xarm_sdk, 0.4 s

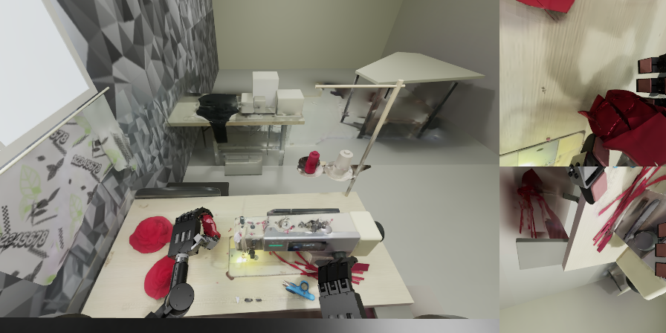R 288 -293 106, 61 29 -73, 67 -69 29, 106, tips -34 87 165, 41 198 217, 36 224 192, 34 245 163. L 563 178 58, 58 -82 -4, -70 -52 50, 94, tips -28 -94 163, 14 -194 196, 5 -218 172, 5 -236 141. Base. Camera 107 0 884, 73 1 -68, 0 -100 -1
right.set_servo_cartesian([288.2, -292.7, 105.8, 158.6, -37.9, 57.6])
right.set_gripper_position(771)
right.move_thumb(-33.7, 86.7, 165.3)
right.move_index(40.6, 197.8, 216.9)
right.move_middle(35.5, 224.0, 192.2)
right.move_ring(33.8, 245.4, 163.0)
left.set_servo_cartesian([563.2, 178.3, 57.6, 94.6, -60.1, 31.3])
left.set_gripper_position(654)
left.move_thumb(-28.3, -94.1, 163.0)
left.move_index(13.9, -194.0, 196.4)
left.move_middle(5.4, -218.1, 171.7)
left.move_ring(4.9, -235.7, 140.7)
base.move(0.0, 0.0, 0.0)

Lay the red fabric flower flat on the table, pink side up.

right.set_servo_cartesian([288.1, -292.8, 105.8, 158.6, -37.9, 57.5])
right.move_thumb(-33.2, 87.0, 165.0)
right.move_index(41.3, 197.3, 216.3)
right.move_middle(36.0, 223.9, 192.1)
right.move_ring(33.3, 245.2, 162.9)
left.set_servo_cartesian([560.7, 186.4, 55.8, 100.4, -61.7, 26.2])
left.move_thumb(-28.7, -94.1, 162.7)
left.move_index(14.5, -194.1, 196.4)
left.move_middle(5.3, -218.1, 171.6)
